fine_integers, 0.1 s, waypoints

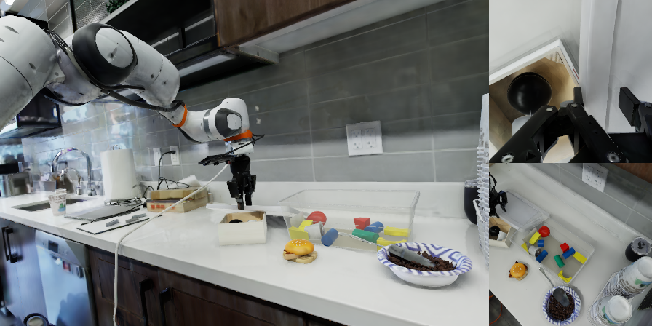R 740 54 83, 1 0 -100, 100 5 1, 43. Camera 0 -520 279, 80 60 -6, 59 -80 -10
74035,5394,8254,21581,22731,70,4329

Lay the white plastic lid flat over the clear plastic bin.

73701,5331,8254,21601,22820,-14,4405
